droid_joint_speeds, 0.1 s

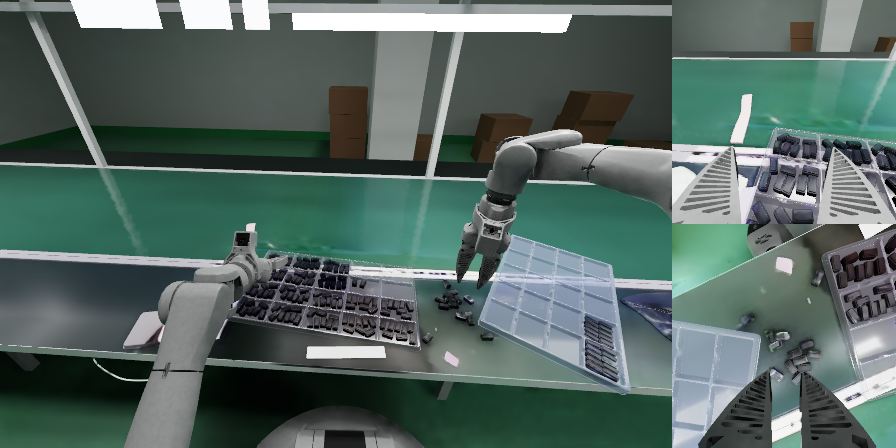R joints 14 -49 -92 -60 -9 51 78, 422 -331 96, 0 0 -100, 46 89 0, 39. L joints 73 1 0 -121 0 58 1, 510 241 86, 87 2 -49, 1 -100 -2, 119. Base. Camera -119 24 600, 85 1 -53, 2 -100 1

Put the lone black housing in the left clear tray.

[0.00, 0.00, 0.00, 0.00, 0.00, 0.00, 0.00, 0.67, 0.00, 0.00, 0.00, 0.00, 0.00, 0.00, 0.00, 0.01, 0.051, 0.013, 0.00]
